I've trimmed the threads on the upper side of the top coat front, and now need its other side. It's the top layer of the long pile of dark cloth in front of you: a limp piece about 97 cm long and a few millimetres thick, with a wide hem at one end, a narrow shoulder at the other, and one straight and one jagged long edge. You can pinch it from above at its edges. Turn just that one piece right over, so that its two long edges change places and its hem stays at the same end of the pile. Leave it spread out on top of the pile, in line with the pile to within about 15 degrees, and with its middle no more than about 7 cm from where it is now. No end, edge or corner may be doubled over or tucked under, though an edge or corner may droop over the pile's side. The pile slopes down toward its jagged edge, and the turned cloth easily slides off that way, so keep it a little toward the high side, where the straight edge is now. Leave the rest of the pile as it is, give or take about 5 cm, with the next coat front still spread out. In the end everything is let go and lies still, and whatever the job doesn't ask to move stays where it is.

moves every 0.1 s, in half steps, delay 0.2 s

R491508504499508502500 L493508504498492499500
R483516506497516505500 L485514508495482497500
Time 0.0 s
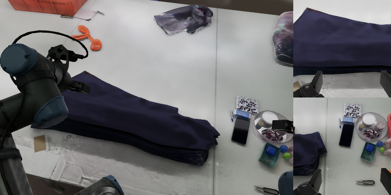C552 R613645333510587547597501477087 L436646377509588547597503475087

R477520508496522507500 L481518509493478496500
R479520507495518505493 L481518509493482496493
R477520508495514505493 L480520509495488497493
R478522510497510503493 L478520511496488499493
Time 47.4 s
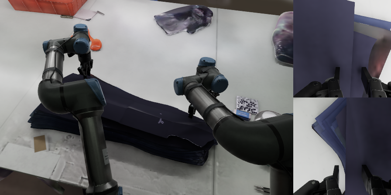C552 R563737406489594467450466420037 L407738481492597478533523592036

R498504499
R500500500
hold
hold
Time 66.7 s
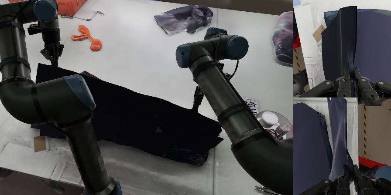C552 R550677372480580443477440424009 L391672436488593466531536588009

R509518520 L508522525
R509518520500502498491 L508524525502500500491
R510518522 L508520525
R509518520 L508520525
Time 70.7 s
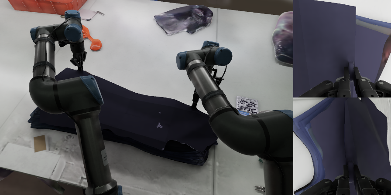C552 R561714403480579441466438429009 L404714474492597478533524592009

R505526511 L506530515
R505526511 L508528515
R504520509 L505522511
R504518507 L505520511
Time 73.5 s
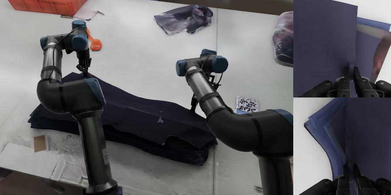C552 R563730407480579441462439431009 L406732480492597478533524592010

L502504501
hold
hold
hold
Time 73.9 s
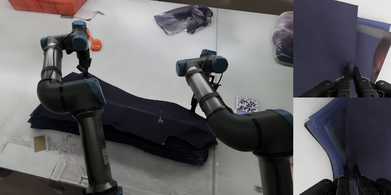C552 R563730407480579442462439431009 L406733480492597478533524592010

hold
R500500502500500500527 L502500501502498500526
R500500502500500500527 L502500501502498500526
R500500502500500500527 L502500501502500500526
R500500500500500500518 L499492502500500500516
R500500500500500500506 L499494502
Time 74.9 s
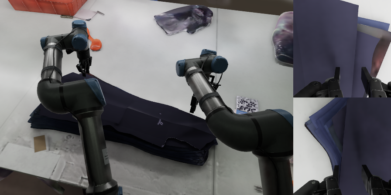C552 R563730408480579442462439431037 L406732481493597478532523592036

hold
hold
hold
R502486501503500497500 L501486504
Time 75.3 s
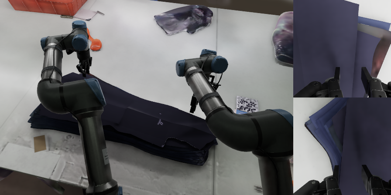C552 R563730408480579442462439431037 L406733480493597478532523592036

R503472503505500497500 L501472506
R501440504519500493500 L501444506504500499500
R501420504527500491500 L502426501
R497394495536500487500 L497398486506500499500
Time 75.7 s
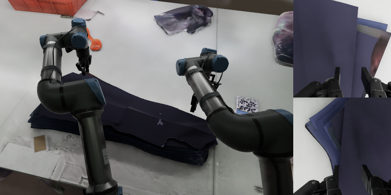C552 R563727408481580444461441430037 L406729481493597478532523592036

R495386487538500487500 L490382474506500499500
R489384472538500487500 L481384447506500499500
R490388465538502487500 L478388433506500499500
R485402456534502488500 L471400414506500499500
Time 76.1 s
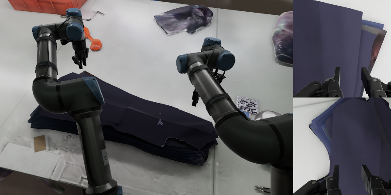C552 R562709407487592462457461419037 L405711478494598481532520593036

R482410453532500488500 L467408407506500499500
R482424451527500491500 L467424407
R483432455523500492500 L469430415504500499500
R491460471514500497500 L482458449
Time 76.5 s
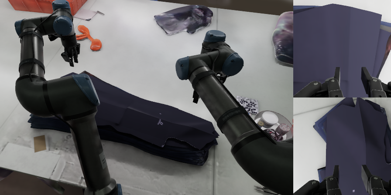C552 R560692399494598482454482413037 L400694463495599484532517593036

R495482489 L492482477
hold
hold
hold
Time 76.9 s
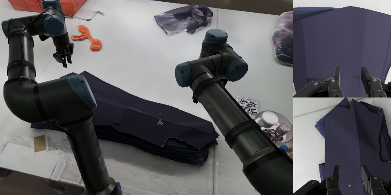C552 R558685394497599490454490412037 L397687454495599485532515593036

hold
hold
hold
hold
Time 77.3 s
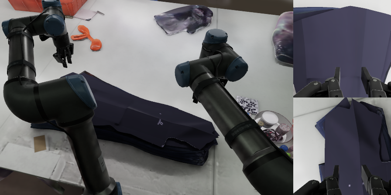C552 R558685394497599490454490412037 L397687454495599485532515593036

hold
hold
hold
hold
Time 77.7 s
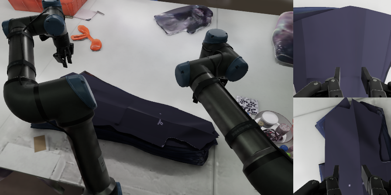C552 R558685394497599490454490412037 L397687454495599486532515593036

hold
hold
hold
hold
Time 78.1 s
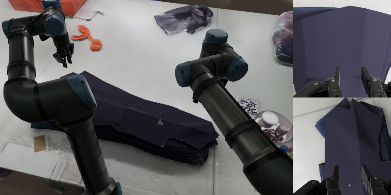C552 R558685394497599490454490412037 L397687454495599486532515593036

done
